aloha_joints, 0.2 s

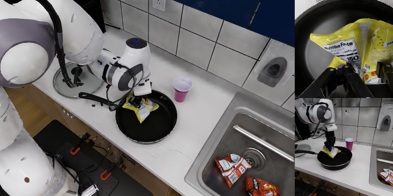R joints -8 8 2 -145 -4 153 85, 456 -54 90, 0 -3 -100, 100 0 0, 40. Camera 38 -383 887, 47 33 -82, 58 -82 0
[-0.143, 0.147, 0.029, -2.538, -0.078, 2.678, 1.483, 0.45]

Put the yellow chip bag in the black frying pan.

[-0.158, 0.214, 0.041, -2.570, -0.047, 2.784, 1.445, 0.00]
